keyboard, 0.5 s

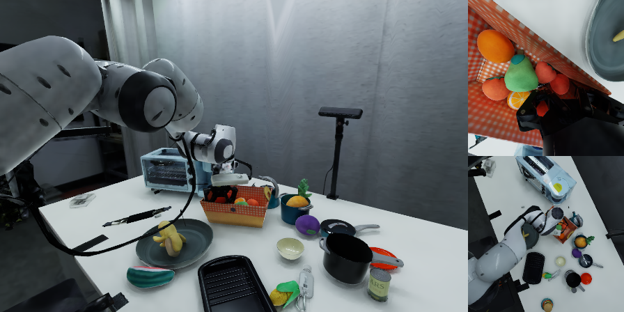R -83 458 840, -13 99 -2, -94 -13 -32, 55. Camera 499, -1 27 96, 100 5 0

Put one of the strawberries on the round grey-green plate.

> f1 x43
